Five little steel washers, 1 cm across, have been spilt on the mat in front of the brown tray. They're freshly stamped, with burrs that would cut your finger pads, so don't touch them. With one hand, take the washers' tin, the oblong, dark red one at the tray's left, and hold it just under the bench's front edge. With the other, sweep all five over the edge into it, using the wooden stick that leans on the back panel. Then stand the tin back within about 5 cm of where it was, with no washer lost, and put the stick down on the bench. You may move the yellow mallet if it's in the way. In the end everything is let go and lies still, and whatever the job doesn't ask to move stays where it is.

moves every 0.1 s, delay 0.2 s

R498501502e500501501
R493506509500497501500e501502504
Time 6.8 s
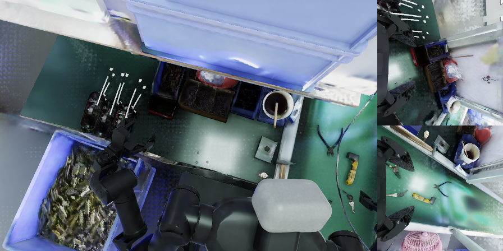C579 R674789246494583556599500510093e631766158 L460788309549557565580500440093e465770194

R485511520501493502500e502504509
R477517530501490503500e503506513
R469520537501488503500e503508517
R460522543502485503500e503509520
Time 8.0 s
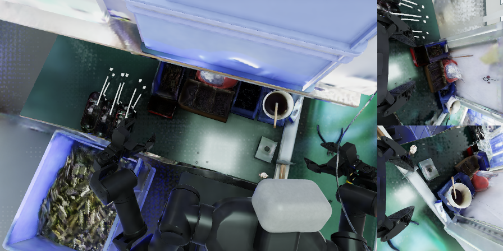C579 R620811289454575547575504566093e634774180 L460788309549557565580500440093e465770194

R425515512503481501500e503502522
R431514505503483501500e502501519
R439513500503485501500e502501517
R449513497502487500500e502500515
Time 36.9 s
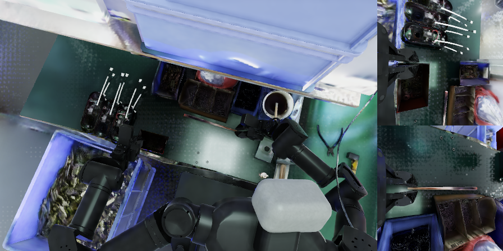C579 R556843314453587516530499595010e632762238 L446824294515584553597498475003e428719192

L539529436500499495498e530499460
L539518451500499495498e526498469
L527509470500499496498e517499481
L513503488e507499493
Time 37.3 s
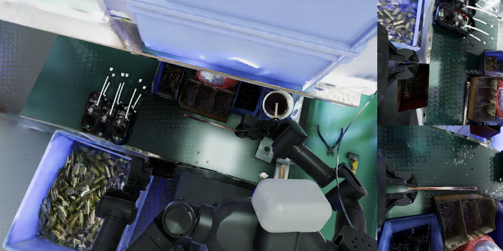C579 R556843314453587516530499595010e632762238 L457835271517583553597495476003e437720178

L504501497
hold
hold
hold
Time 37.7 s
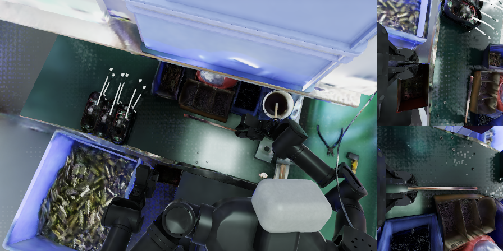C579 R556843314453587516530499595010e632762238 L462837266519582553597492477003e440719174

R500500500500500500505
R500500500500500500505
R500500500500500500505
hold
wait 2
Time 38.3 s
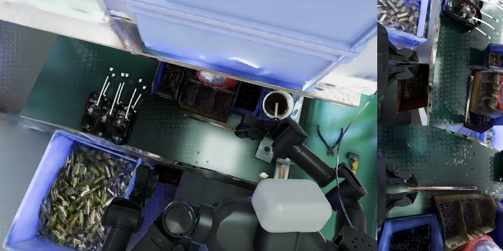C579 R556843314453587516530499595013e632762238 L462837266519582553597492477003e440719174

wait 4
R500500500500500500494
R500500500500500500494
R500500500500500500495
hold
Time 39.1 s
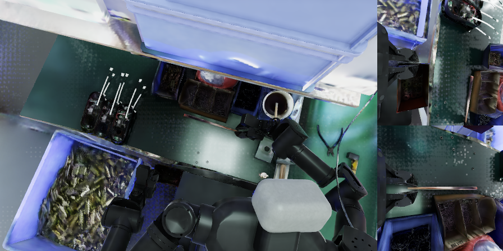C579 R556843314453587516530499595011e632762239 L462837266519582553597492477003e440719174

hold
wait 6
R498500499 L500506501
R496500497500499500500 L500512501
R494500495 L501514502
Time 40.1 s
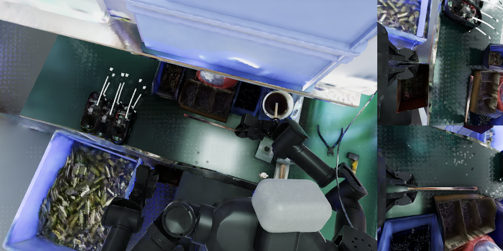C579 R556843314453587516530499595008e632762239 L462838266519583553597492477003e440721174

R492500494500498499500 L501514502
R491500492499497500500 L501514503
R490500492499497500500 L501514502
R491500493 L501514503
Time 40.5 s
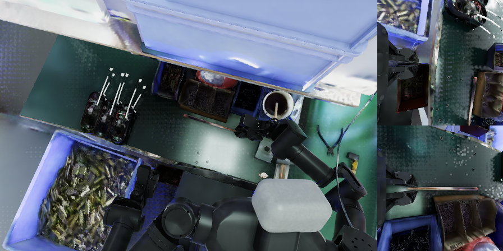C579 R555843313453587515529499596008e632762239 L462843266519583553597492477003e440724175

R490500493500497500500 L501515502
R491501493500497501500 L502515502
R491500493 L502514502
R491500492499498500500 L502514503
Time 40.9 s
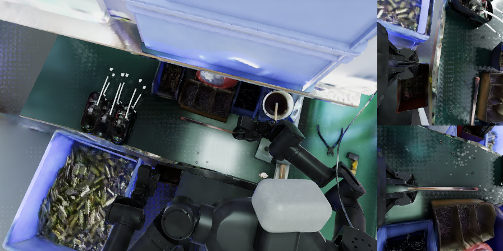C579 R553843311453587514526499597008e631762239 L462850267519583553597493477003e441730177

R491501492 L502514503
R493501494 L502509502
R494500495500498500500 L501508502
R493500494 L501509502
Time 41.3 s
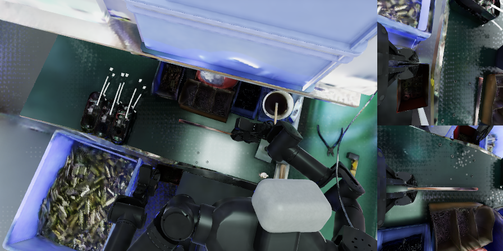C579 R551843309453587513525499597008e631762239 L463855267519583553597492477003e441734178

R492501493499497500500 L501510502
R493501494e500497504 L502510502
R495501496 L501506501
R496500497 L502503504
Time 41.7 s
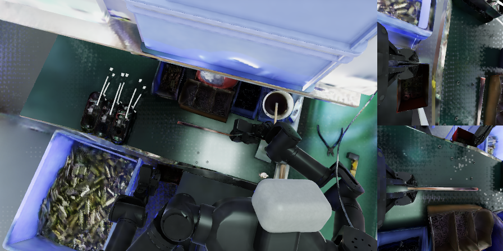C579 R549843307453587511522499597008e630762239 L463859268519583553597493477003e442737180

R496500496 L503503506
R495501495500498500500 L503503507
R494501495 L502503506
R495501495 L502503506
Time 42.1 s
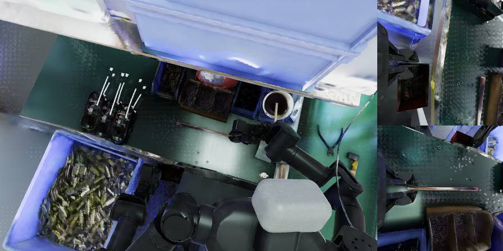C579 R548843307453588511522499598008e630762240 L463860269519582553597492477003e442739181

R495501495 L502503505
R495501495 L502502505
R495501495 L501501505
R495501495 L501500505
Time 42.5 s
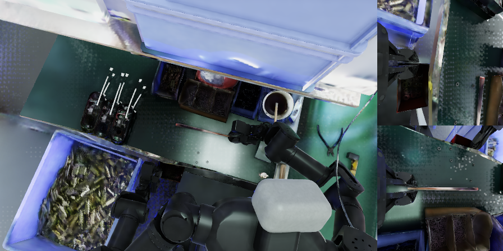C579 R548843307453588511521499598008e630762240 L464861271519582553597492477003e442741182

R495501495499498500500 L501500504
R495501495 L501500504
R496501496 L501500504
R496501496 L502500504
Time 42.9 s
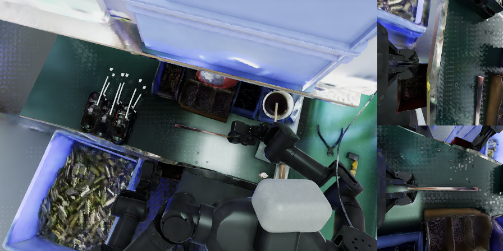C579 R547843306453588510520499598008e630762240 L464861272519583553597492477003e442742183

R496501496 L502499504
R496501496e501497503 L502499504
R496501495e502497503 L502499504
R497501496 L502499505
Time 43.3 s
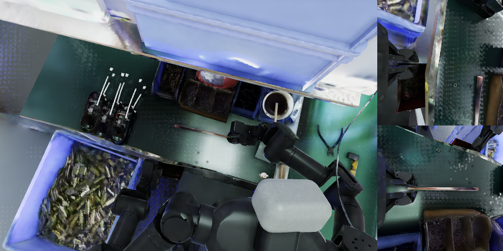C579 R546843305453588510520499598008e630761241 L464861273519583553597492477003e442742183

R498501496 L502499505
R498501496499499500500 L502499505
R498501496 L501499504
R498501496 L501499502
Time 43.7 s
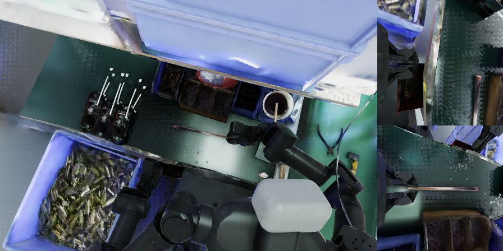C579 R546843305453588510520499598008e630761241 L465861275519583553597492477003e442743184

R498501497
R498501497
R498501497
R498501497
R498500497
R498500497
R498501498
R498501498
R499500498
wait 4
R500500493500497500500 L500500500
R500500487500496500500 L501500500
R502500491500497499500
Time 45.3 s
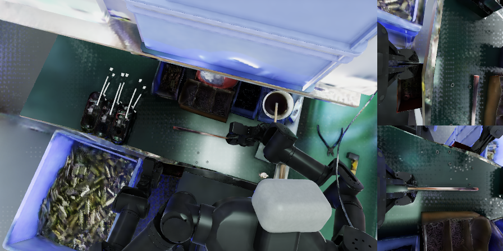C579 R545843303453588508517500598008e630761241 L465861275519583553597492477003e442743184

R501500491500497499500
R500500489501496499500
R500500489501496499500
R500500489500497499500
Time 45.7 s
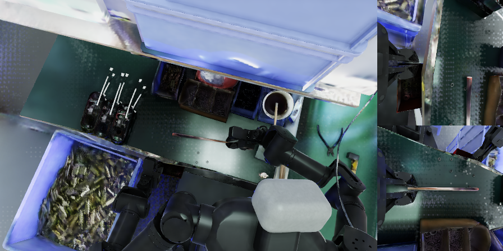C579 R545843298453588506512500599008e632760240 L465861275519582553597492477003e442743184

R500500488500497499500
R500500489501497499500
R500500488501496499500
R500500487500496499500
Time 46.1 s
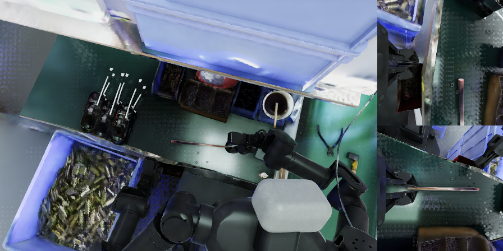C579 R544843293454589503507500600008e633760240 L465861275519582553597492477003e442743184

R501500489500497499500
R501500490501497499500
R502500489501497498500
R502500489500497498500
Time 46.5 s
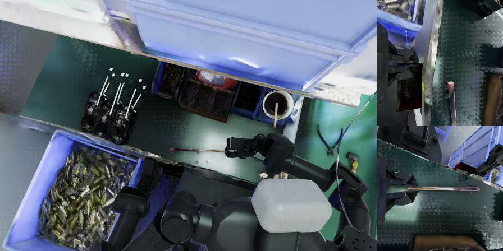C579 R543843288454589501503500600008e635760239 L465861275519582553597492477003e442743184

R501500494
R501500496501498500500
R502500494501498500500
R502500492500498499500
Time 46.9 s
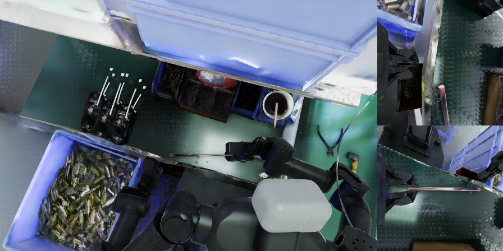C579 R543843283455590499498500600008e636760238 L465861275519582553597492477003e442743184

R502500493500498499500
R501500496
R502500497
R502500496
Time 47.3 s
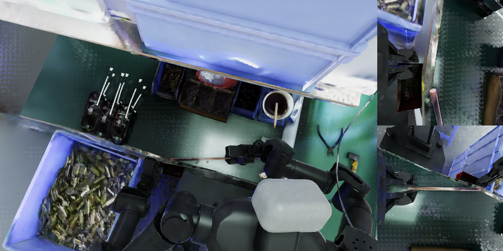C579 R543843280456590498496500600008e637760238 L465861275519582553597492477003e442743184

R501500496
R501500497
R501500497501500499500
R501500498
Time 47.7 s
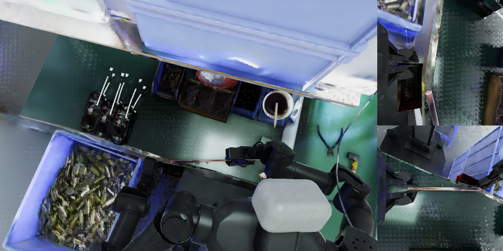C579 R544843278456590497496501600008e637760237 L465861275519582553597492477003e442743184

R501500498
R501500499
R501500499
R501500499
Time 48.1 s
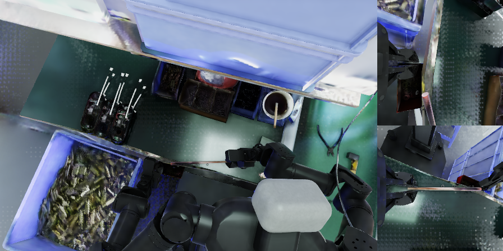C579 R544843276457590498495500600008e638760237 L465861275519582553597492477003e442743184

R501500499
R501500499
hold
R501500500
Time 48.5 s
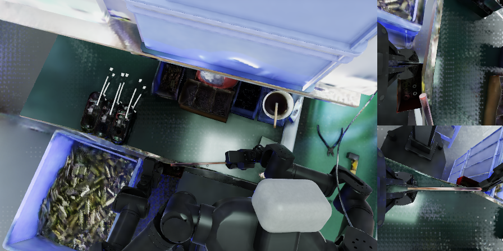C579 R544843275457590498495500600008e638760236 L465861275519582553597492477003e442743184

R501500499
R501500499
R501500499
R501500499
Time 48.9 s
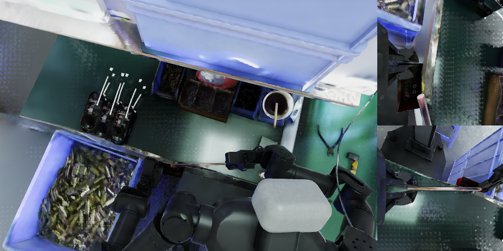C579 R544843274457590498495500600008e638761236 L465861275519582553597492477003e442743184

hold
R501500501501505499500
R501500502501509499500
R500500502500506500500
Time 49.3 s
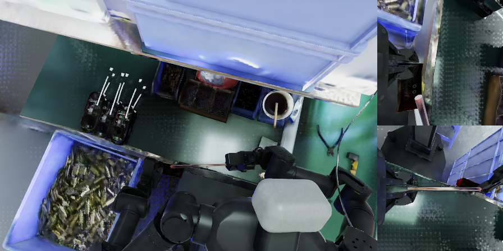C579 R544843273458591499498500600008e638761235 L465861275519582553597492477003e442743184

R500500502
R501500502
R501500502
R500500502
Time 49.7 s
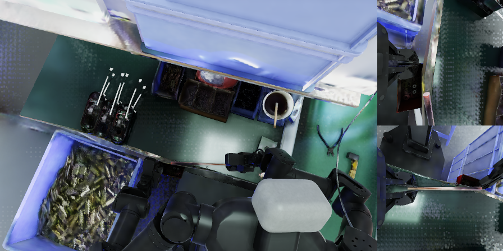C579 R544843273458591501503500600008e638763233 L465861275519582553597492477003e442743184

R500500502
R501500502
R501500502
R500500502501501500492 L506500499
R500500502501501500492 L511500497
R501500502500500500494 L515500496
R501500502500500500494 L515500496
R501500503500500500494 L516500497
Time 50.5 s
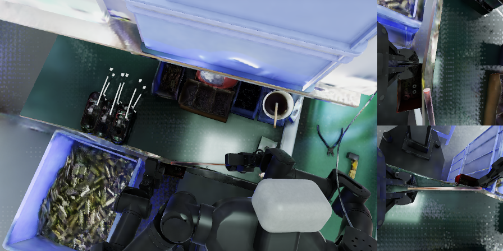C579 R544843273458591501503500600007e637763233 L469861274519583553597492477003e443743183

R501500502 L513500497
R501500502 L512500497
R501500502 L513500497
R501500502 L515500497
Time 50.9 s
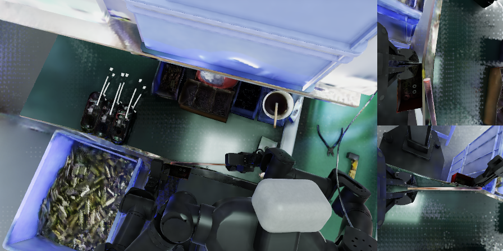C579 R544843273458591501503500600007e638763233 L474861273519583553597493477003e444744182

R501500502 L516500496
R501500502 L515500496
R501500502 L513500497
R501500502 L512500497
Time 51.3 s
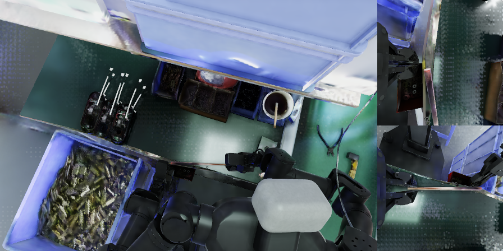C579 R544843273458591501503500600007e638763233 L480861272519583553597492477003e446745182

R501500502 L514500497
R501500502 L515500496
R501500502 L516500497
R501500502 L515500496
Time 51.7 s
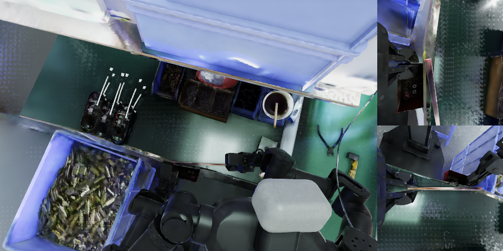C579 R544843273458591501503500600007e638763233 L485861271519582553597492477003e447746181

R501500502 L513500497
L512500497
R501500501 L514500497
R501500500 L516499496
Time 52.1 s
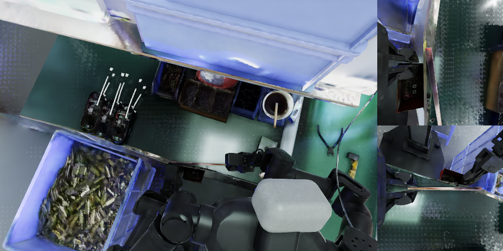C579 R544843273458591501503500600007e638763233 L490861270519583553597493477003e449748180

R501500499 L516499496
L515500496
R501500499 L512500497
R500500497 L507500498
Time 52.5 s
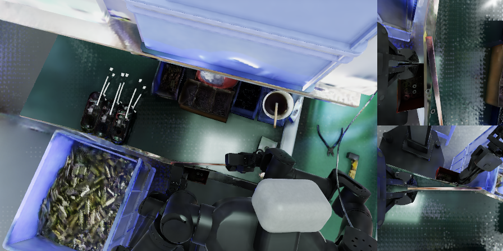C579 R544843273458591501503500600007e638763233 L495861268519583553597493477003e451749179

R500500496 L502500500
R501500494500500499494
R501500494
R500500494 Le495500504
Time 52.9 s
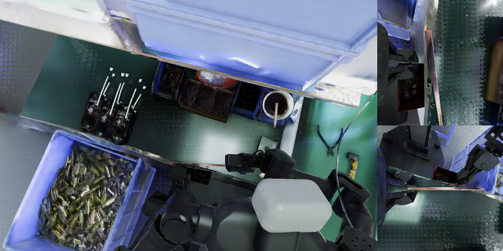C579 R544843272458591501503500600007e638763232 L497861268519582553597492477003e451749179

R500500494 Le495500504
R500500494
R500500495
R500500495
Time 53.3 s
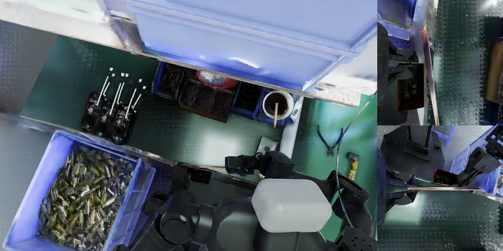C579 R544843270458591501503500600007e638763232 L497861268519582553597492477003e451749180

R500500495500500499494
R500500494
R499500495
R499500494
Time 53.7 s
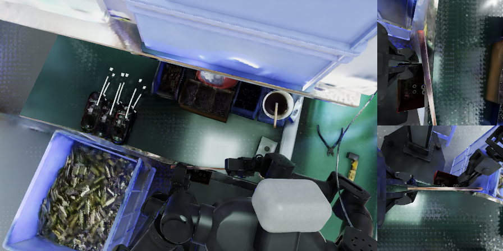C579 R544843268459591502504500600007e638764231 L497861268519582553597492477003e451749180

R499500494
R500500494
R500500494500500499494
R500500495
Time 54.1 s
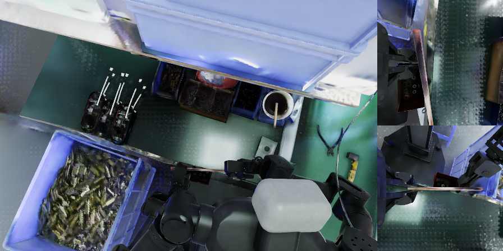C579 R544843266459591501503500600007e638764230 L497861268519582553597492477003e450749180

R499500495
R500500498500502500494
R500500501500504500494
R501499503500505500494
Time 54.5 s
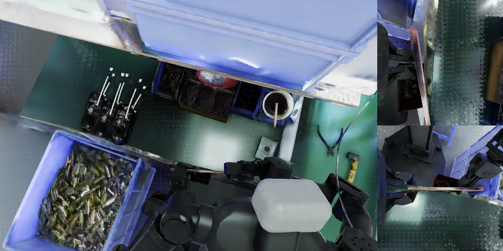C579 R544843264460592502504500600007e638765229 L497861268519582553597492477003e450749180

R501499504500505500494
R501499505500504500494
R501499506501504500494
R502499507501503500494
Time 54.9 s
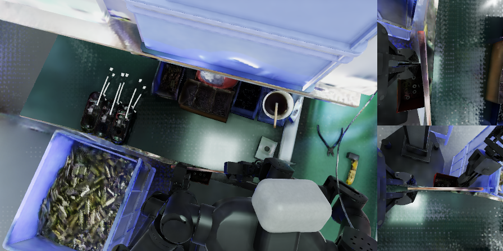C579 R544843264460592503510501599007e637767227 L497861268519582553597492477003e450749180

R502499507501503500494
R502499507501504500494
R501499507501505501494
R501499507501505501494
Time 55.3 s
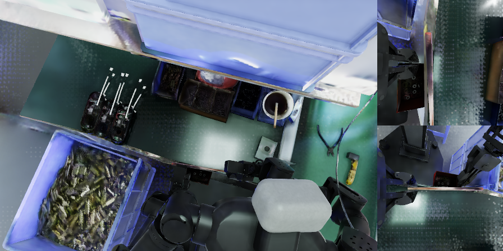C579 R544843266461592506515500599007e636768226 L497861268519582553597492477003e450749180

R502499506501504500494
R502499506501504500494
R502499507501504500494
R501499507501504500494
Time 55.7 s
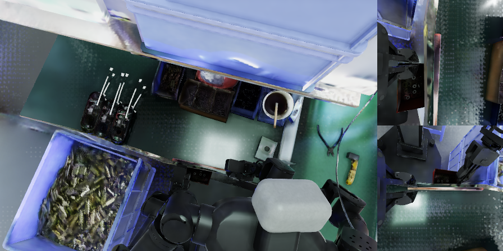C579 R545843267460591508520500598007e635769224 L497861268519582553597492477003e450749180

R501499506
R501499505
R501499504
R501499504
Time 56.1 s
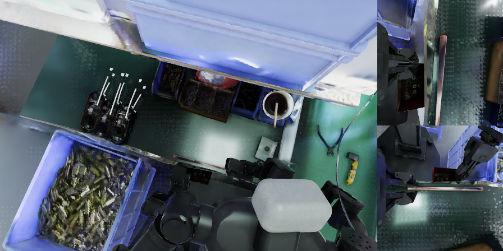C579 R545843267460591509523500597007e635770223 L497861268519582553597492477003e450749180

R501499504
R500499502
hold
hold
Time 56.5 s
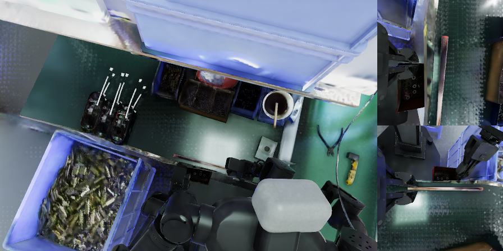C579 R545843268461591510524500597007e635770223 L497861268519582553597492477003e450749180

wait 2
R500498500500500500520 L499500494
R500498500500500500520 L497499488
R499497500500500500516 L496500483
R499497500500500500508 L496500483
R499497500 L496500484
